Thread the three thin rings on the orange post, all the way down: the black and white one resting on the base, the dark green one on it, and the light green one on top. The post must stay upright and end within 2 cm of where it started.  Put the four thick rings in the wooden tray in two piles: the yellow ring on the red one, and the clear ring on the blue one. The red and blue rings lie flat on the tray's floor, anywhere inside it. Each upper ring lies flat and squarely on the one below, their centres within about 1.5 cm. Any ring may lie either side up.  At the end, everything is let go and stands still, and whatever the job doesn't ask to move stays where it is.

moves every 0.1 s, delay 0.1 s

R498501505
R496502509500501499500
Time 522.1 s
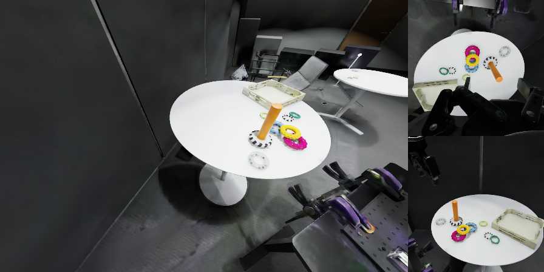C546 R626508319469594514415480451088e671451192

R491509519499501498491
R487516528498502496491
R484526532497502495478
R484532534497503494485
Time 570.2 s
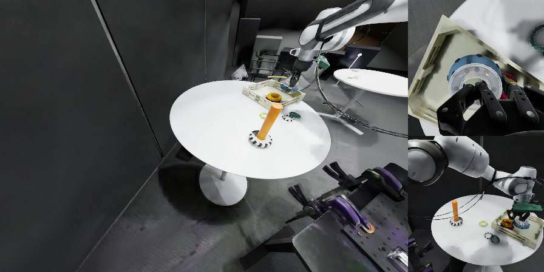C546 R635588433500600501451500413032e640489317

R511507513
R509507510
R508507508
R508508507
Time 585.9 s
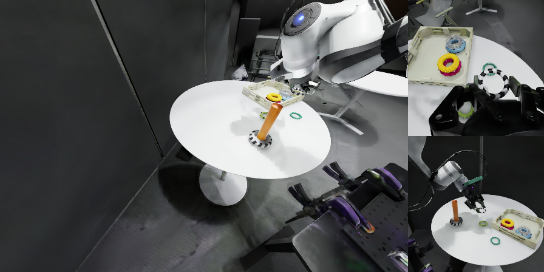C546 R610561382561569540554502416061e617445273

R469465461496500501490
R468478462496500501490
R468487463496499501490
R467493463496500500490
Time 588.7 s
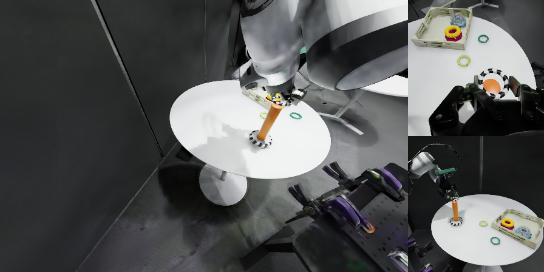C546 R572555348558570541556501417061e613442261

hold
hold
R502500501
hold
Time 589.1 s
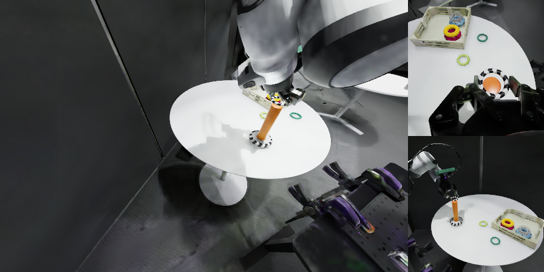C546 R571555348559571539555501417061e612442261

hold
hold
hold
hold
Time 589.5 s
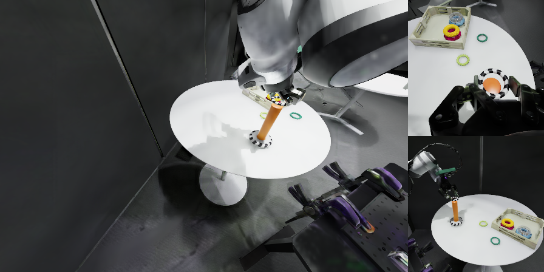C546 R572555348559571539556500417061e612442262

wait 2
R500503499
R500506500
R500511499
R500516500
R499519500
R498521500
R497524501
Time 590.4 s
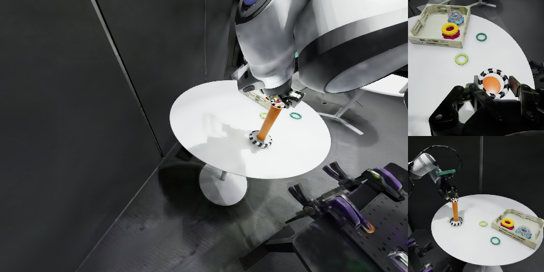C546 R572558348560570539556498417061e611443262

R497527501
R497536501
R497543502
R497548502
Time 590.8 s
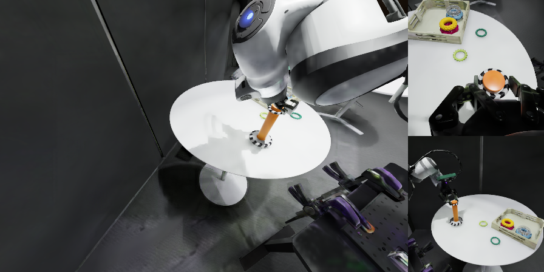C546 R572565347560571538556497417061e608445265

R498551503
R497550504503499501490
R497549506504499501490
R496535507504499501490
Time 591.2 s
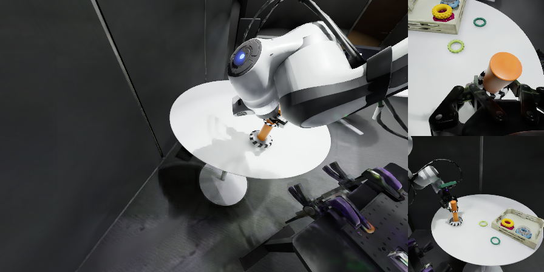C546 R572579346560571536555496416061e603450268

R495532508504498501490
R495529508504498501490
R495528507504498502490
R497522507504499502490
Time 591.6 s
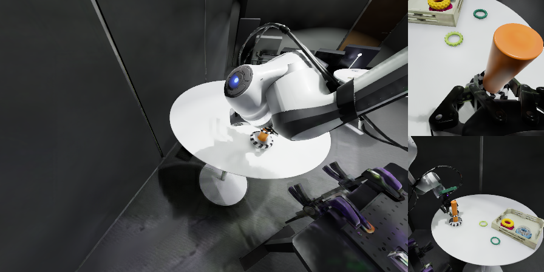C546 R572589346560571536555496416061e598455271

R497520507504499502490
R497517507504498501490
R497515507504498501490
R497515507503498501490
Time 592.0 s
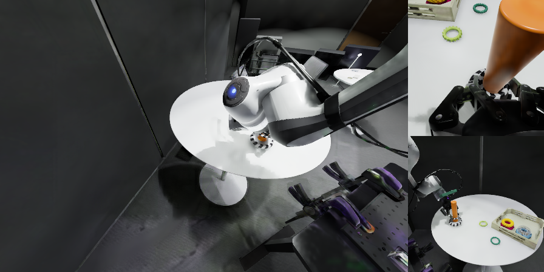C546 R571594346560571536554497416061e596458273

R496513507503498502490
R496513507504498502490
R497513507504498502490
R498513507504498501490
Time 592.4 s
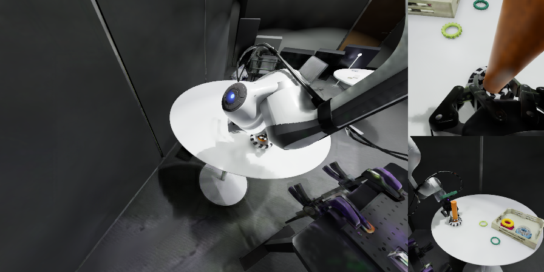C546 R571597346560571536554496416061e594460274

R498510506503498501490
R497507507503498501490
R497505507504498502490
R497503506504498502490
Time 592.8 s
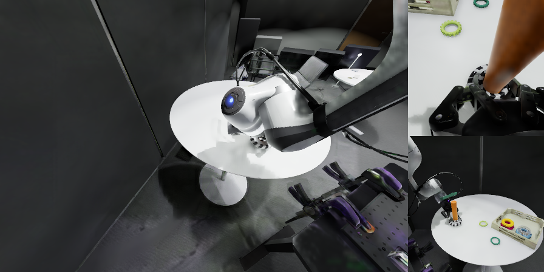C546 R571599346561571536554496416061e594461275

R498503506504498502490
R498503506503498502490
R499503504502499501490
R501502502
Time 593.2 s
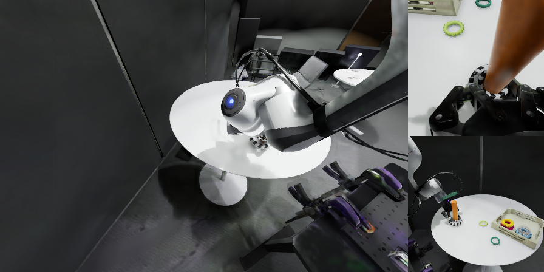C546 R570599347559571538555499417061e593461275

R501501501
hold
hold
hold
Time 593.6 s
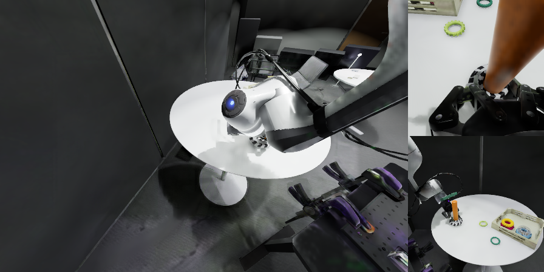C546 R570600347559571539556499417061e593462275

hold
R501499500500500500527
R501499500500500500527
R498496496500500500527
R495494493500500500520
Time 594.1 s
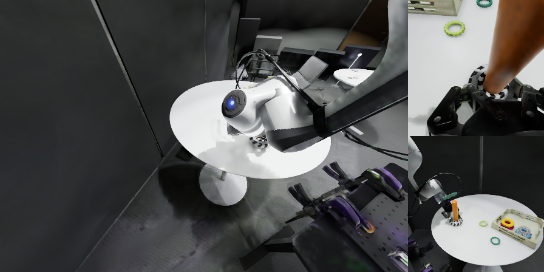C546 R570600348559571539556499417072e593462275

R488482487500500500511
R481470482
R477448481
R477430481
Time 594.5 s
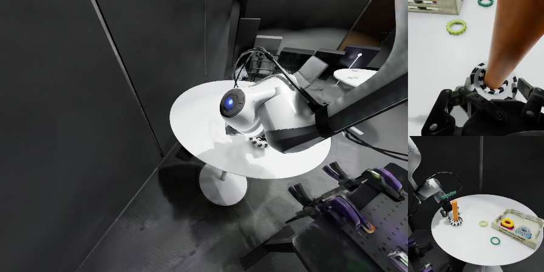C546 R567597346558571540557500418088e594460274

R483418483
R490413485
R501413489497501499500
R509415493496501499500
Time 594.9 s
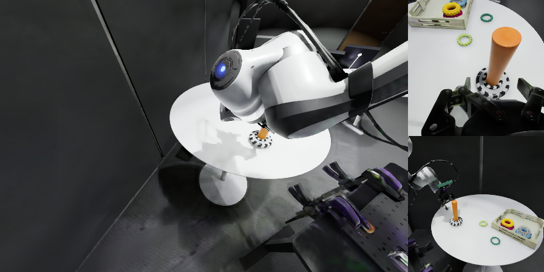C546 R561576345558570542556503418088e600452268

R522425499496501499500
R532435504495501499500
R539452508495501499500
R542465511495501499500
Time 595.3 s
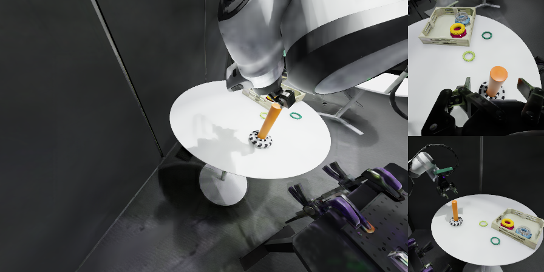C546 R564554348558569543556504417088e609444262

R543477513495501499500
R543484514496500499500
R541489517496499500500
R540492519497498500500
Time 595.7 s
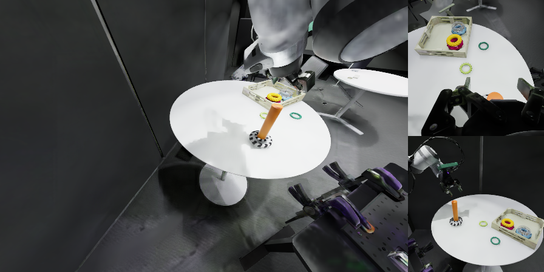C546 R577546354560570540554502416088e617440261

R540495520497498500500
R539496521498498500500
R538499521498498500500
R538502521498497500500
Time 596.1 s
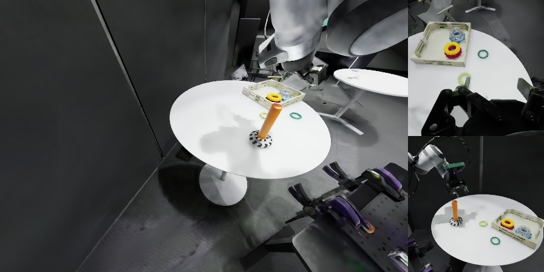C546 R589546362560570539553501416088e621439262

R537505521498497500500
R537507521498498500500
R536510520498498501500
R535513521498498501500
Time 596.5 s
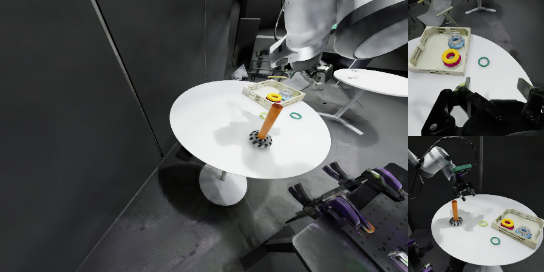C546 R600548370560570539554501416088e623439264

R533518521498498500500
R532522521497498500500
R529527521497498499500
R527530522498498499500
